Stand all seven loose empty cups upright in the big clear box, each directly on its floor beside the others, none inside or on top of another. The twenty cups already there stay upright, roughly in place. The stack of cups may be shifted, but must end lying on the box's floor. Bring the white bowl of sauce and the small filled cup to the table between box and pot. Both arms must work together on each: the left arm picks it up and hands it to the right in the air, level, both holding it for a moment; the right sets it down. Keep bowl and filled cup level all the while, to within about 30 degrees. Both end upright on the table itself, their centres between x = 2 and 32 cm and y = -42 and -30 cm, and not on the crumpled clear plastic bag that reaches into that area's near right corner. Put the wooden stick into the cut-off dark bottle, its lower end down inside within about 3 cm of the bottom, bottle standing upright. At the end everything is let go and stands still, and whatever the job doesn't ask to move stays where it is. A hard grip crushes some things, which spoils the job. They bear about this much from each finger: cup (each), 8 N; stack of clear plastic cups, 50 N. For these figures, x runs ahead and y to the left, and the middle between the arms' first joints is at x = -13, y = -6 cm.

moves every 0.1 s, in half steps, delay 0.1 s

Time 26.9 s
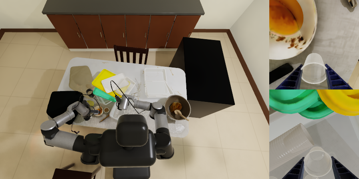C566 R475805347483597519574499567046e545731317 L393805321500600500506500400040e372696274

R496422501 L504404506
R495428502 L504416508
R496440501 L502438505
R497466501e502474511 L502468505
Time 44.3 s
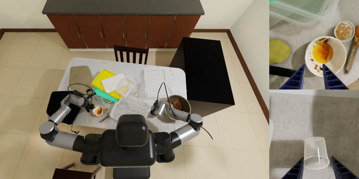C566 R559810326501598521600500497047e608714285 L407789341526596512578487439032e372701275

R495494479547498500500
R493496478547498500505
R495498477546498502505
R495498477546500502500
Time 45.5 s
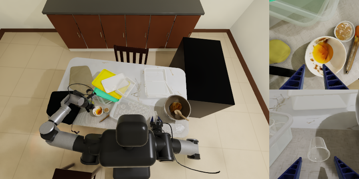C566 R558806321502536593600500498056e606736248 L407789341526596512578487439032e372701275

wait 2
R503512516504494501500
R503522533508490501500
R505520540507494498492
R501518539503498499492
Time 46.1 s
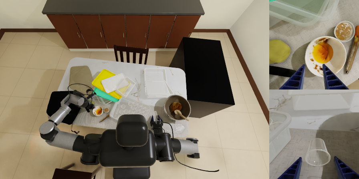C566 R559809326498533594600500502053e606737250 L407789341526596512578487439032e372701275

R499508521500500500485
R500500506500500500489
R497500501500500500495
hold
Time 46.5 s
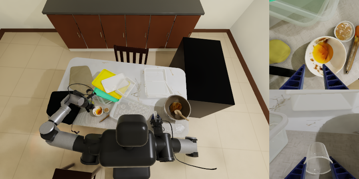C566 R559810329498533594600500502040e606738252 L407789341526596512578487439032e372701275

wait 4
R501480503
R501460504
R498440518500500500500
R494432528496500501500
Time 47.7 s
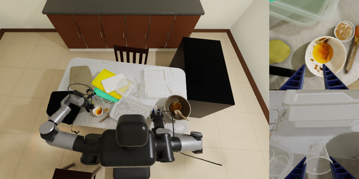C566 R556790341499539592600500502040e611727260 L407789341526596512578487439032e372701275

R495476520
R497486509e499500496
Re500504489
hold
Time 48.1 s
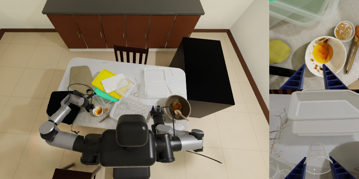C566 R556787344498541591600500502040e612724263 L407789341526596512578487439032e372701275

hold
hold
R477498505491484495500
R454498509482466491500
R439486521481456489500
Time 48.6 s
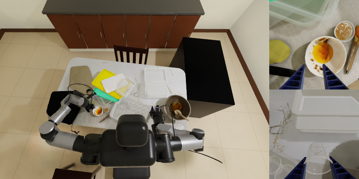C566 R551788344489548587599497514040e613720266 L407789341526596512578487439032e372701275

R434484523478450486500
R429480526477448488500
R431480526479450488500
R433482527479450486500
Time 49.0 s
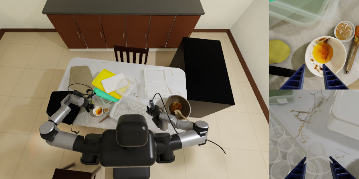C566 R536787347465567566586495551040e612707278 L407789341526596512578487439032e372701275

R434486525478450486500
R431488522478448486500
R428488519476446485500
R431490514482444472500
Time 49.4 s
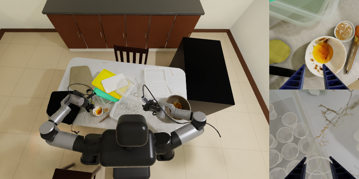C566 R523786348454580537562499579040e604701294 L407789341526596512578487439032e372701275

R435492511489442458500e412502605
R439494506497448454500e401508594
R444500497496450456500
R445502493497450454500
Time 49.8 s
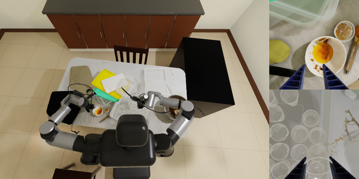C566 R510786348472595515521491597040e584700313 L407789341526596512578487439032e372701275

R449504495497450454500
R445506489497450454500
R444508491497452454500
R446510491496452458500
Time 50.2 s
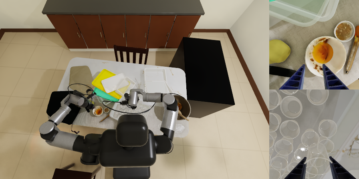C566 R499788345502600507480494598040e555700323 L407789341526596512578487439032e372701275

R450512497498458459500
R452518498500478477500
R452522498
R478512503
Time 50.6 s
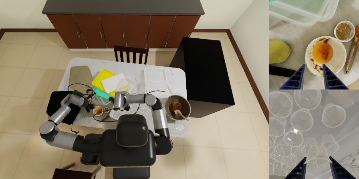C566 R488792344519598508461500592040e533702323 L407789341526596512578487439032e372701275

R493504502
hold
hold
hold
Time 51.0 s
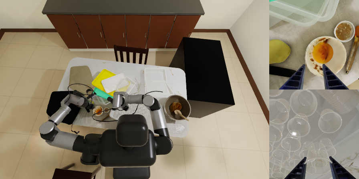C566 R487792344519598508461500592040e530704322 L407789341526596512578487439032e372702275

hold
R500520500 L497518503500500500495
R501538498 L494534504500500500495
R501546496 L494550504
R503542499 L491554507
R501538498 L495550502
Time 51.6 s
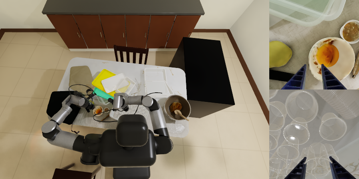C566 R488801344519598508461500592040e529707321 L405798342526596513578487439027e372706277

R501536498 L498540499
R501534498 L503536499
R500534500 L503536499
R498520499500500500507 L501522498498500499473
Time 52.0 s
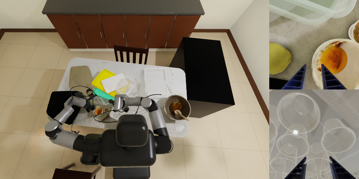C566 R488808344519598508461500592040e528711321 L405806343526596513578487439027e373711278

R501506498500500500507 L501508498498500499473
L502500501500500500487
hold
hold
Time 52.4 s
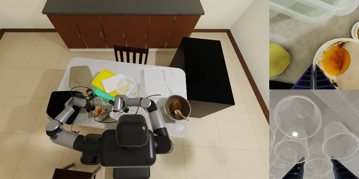C566 R488808344519598508461500592046e528712321 L405807342526596512578487439005e373711278

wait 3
R500486500 L502480501
R500472500 L502458501
R497458501501504504500 L505438504500502500496
R496452499503508510500 L514430503
R500436494504514518500e564472516 L535428504500512500496
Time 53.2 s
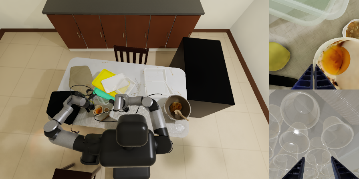C566 R488801344516598509465498594046e534708322 L407796342526596511578486439005e373707278

R501424485505520527500e583470517 L554428504500524500496
R508426467506524532492 L578448507501524498496e513516528
R512430447508524532492 L597468509501522498496e520534539
R519436435508522532492 L606486506499522497496
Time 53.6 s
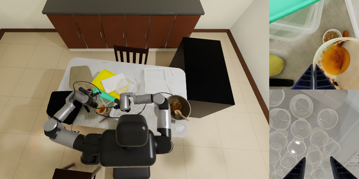C566 R490786338496599513486487598039e551701324 L422786343528596506567485427005e376708284

R524440428508522532495 L604492507501524498496
R522448431506520530494 L603498503498524499496
R520454439505518527500 L602496505498522499496
R514466454503514520500e554504481 L602498506499522497496
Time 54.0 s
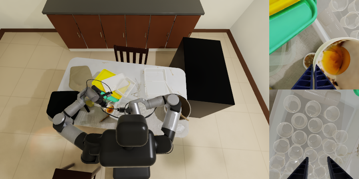C566 R495775325477595521508481598032e569697321 L444785344530596500553484417005e385715296

R509476467504508514500e537508486 L600498506498522499496
R504488482502504507500 L601498504498520499496
R502496494 L600498506498520499496e577530551
L600500506498522499496e584526549
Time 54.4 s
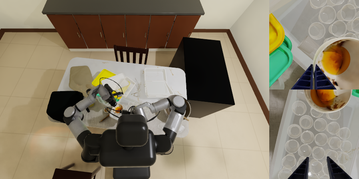C566 R496772321472593523512480597032e575697319 L466785345530595494539482410005e399720307

L604498507499522497496
L597498509498520499496
L597498507497520501496
L576498506499516502496
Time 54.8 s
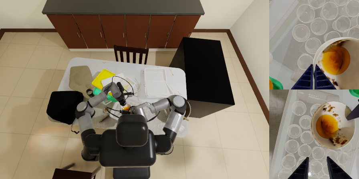C566 R496772321472593523512480597032e575697319 L488785346530595488524481405005e416722316

L556500505500512500496
L524502504
L504500501
L497500503
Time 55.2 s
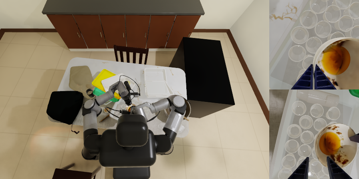C566 R496772321472593523512480597032e574698319 L495785346529595486518481404005e426722319

L497500503
L497500503
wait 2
R492518504
R485536505
R486542504500500500494
R487538506499500502494
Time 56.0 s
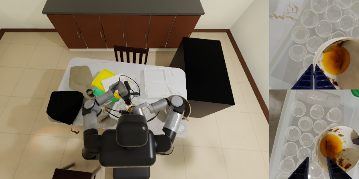C566 R494777322472593524512479597030e573701320 L495785346529595487519481404005e426722319

R487534506497500501491
R489534507498500499493
R494520504500500500476
R498508499500500500479
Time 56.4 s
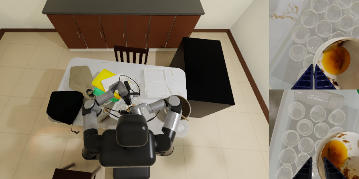C566 R493783323472593523512480597008e571705320 L495785346529595486519481404005e426722319

R498502499500500500493
R498502499500500500495
R498500499500500500495
R499500497500500500495
hold
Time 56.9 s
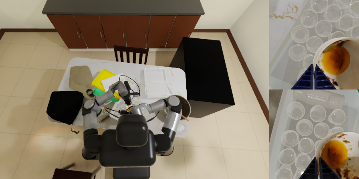C566 R493783323472593523512480597006e571705320 L495785346529595486518481404005e426722319

hold
hold
hold
L500500500500500500524
L500500500500500500524
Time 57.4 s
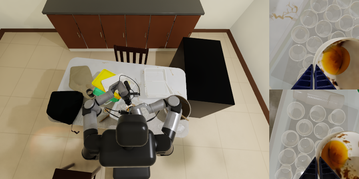C566 R493783323472593523512480597005e571705320 L495785346529595486518480404011e426722319

L500500500500500500516
R501500504
R501500504
hold
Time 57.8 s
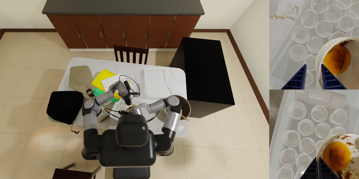C566 R493783323472593523512480597004e571705320 L495785346529595487518481404027e425721319

hold
L496478501
R499502502 L493454502
L487426506
R501504498 L483412505
R501504498 L468442501499468504500
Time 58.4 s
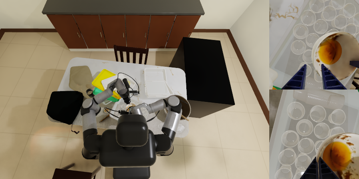C566 R493783323472593523512480597004e571705320 L492771347529595486519480404027e422716319

R499504497 L451476493495434509500e434476487
R506504502 L436500484492422510500e421484476
R514504503 L432506482494420511500
R537502509500504500497 L434512477492420510500
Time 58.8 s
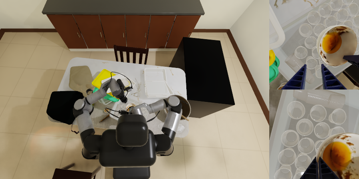C566 R494784324472593523512480597004e574705319 L480769345526596498571479432027e410712316

R553500512498506499497 L437512475492418510500
R568502518498508499497 L439516470492418510505
R572500519499508502497 L442520467492418510505
R576500519498508499497 L444524461492418510500
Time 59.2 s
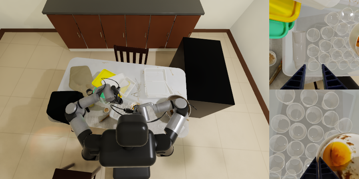C566 R507784328473593524517480596004e585702313 L466772340517598506598483492031e398711309

R577500517498508499497 L445524457492418510500
R576500519499508502497e565488442 L447526453491416507500
R576502519497508501497e559488440 L447528453490418503500
R576502519497508501497 L447528453491416495500e444492442
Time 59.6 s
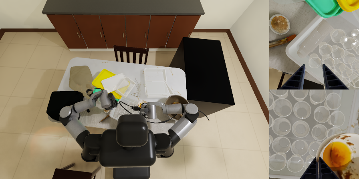C566 R524784332474593524522482596004e599698301 L454777332507599508583490555032e388711300

R579500524500508500497 L447526453493414489500e439488427
R579500522500510500497 L447526453491414488505
R577502521498510499497 L449528452491414488505
R579504522498508499497 L446530455491414490500
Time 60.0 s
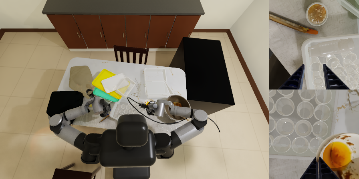C566 R540784336475594525527482595004e607693290 L443783323511599509527489596036e377707286

R579504522498508499497 L447532458491414490500
R568518518498510499497 L448536467491412488500
R556530516500508500497 L449542471491412488500
R534536506 L454542481491424490500e488486455
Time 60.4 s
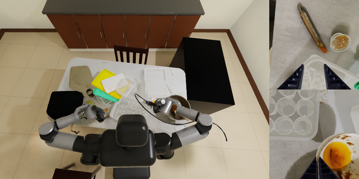C566 R554787341476594526531482593004e610690284 L431790317513599511459495591036e371700272

R518536502 L460540486492436493500e492500468
R503522499 L479522495495464496500
R501508498 L494506494498494499500
hold
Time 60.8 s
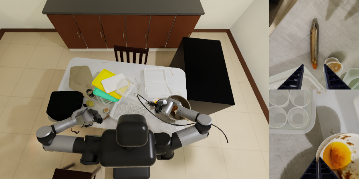C566 R556792341477594526532482593004e610692283 L426795315513599511436500576036e370699267

hold
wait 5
R500516500 L500522500
R500530500 L501542498
R503542499 L501554492498496499493
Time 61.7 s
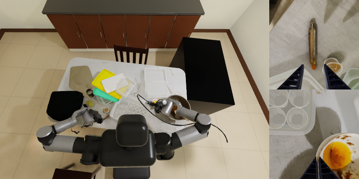C566 R556795341476594526532482593004e610694284 L427799315513598512436499577036e370702267

R502546501 L498554493498496499493
R503544499 L498548493
R503538499 L499544497
R503530499 L501542498
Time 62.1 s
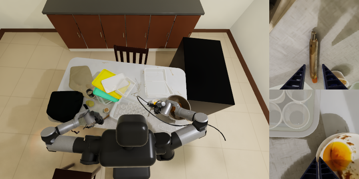C566 R556804341476594526532482593004e609698287 L426809315513598512435500576030e370710266

R501522498 L501540498
R500512500500500500523 L499524497498500499470
R500504500500500500523 L499508497498500499470
R501502498498502499516 L501502498500500500485
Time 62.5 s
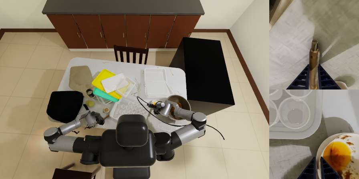C566 R556806341476594526532482593023e609701287 L426814315513598511435500576014e371715266

L501502498500500500487
L501502498500500500487
L501502498500500500487
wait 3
R500486500 L483486494
R500474500 L466468488
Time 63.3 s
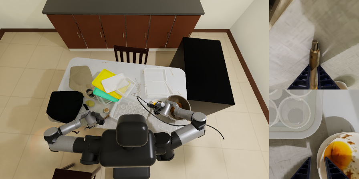C566 R556806341477594525533483593026e609699287 L425813314514598511435501576014e370710265

R499454502500502500500 L464436494
R496440501497506501500 L474414495e497396490
R483426500492516499508 L481410517503512510490e504420501
R473422497486526497508 L485414531502522518490
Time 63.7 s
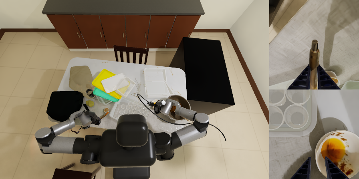C566 R555795340479595523540487591029e608695288 L419798313511599510437499577014e369697265

R444440495486526497510 L476424562508540532490
R425462490488524498507 L464440583510554544490
R414476486488522498509e458534566 L469448593512556545490
R415482487488522498506e448538569 L467454592511556546490
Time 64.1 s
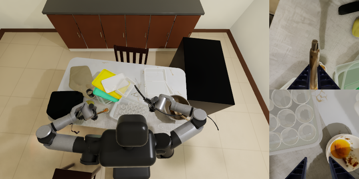C566 R542785338486598516558495581041e602696297 L412785327486598516472481594013e371701273

R412486486485522499508 L466456590509556546490
R415486487486522497506 L466458590509556546490
R415486489488524498509 L465458587509556548490
R415486487488524498507 L466458583509556548490
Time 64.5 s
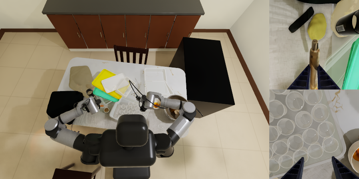C566 R523783334489599508572502569052e588701311 L404776346463587533523474594013e375707283

R417486488488524498509 L464458585509556548490
R417486488486524497506 L464458585507556547490
R427486489488520498507 L466460583507554545490
R433488491490518499505e437516522 L460458583509554548490
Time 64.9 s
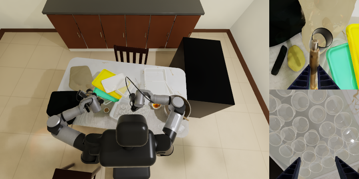C566 R506780331492600499583507555062e573704319 L397767365455569557568485572013e377705286

R451492493492514499500e453516513 L466466566507544539490
R465494496494510500500 L473472552506534530490
R485498499498506499500 L484486526503518516490
R496498501 L492498506
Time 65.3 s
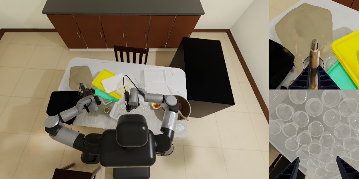C566 R499779330492600495587509548064e565705322 L392762376458557571586500551013e375702284

L497498501
hold
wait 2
L488494521505500504490
L477492541509500505490
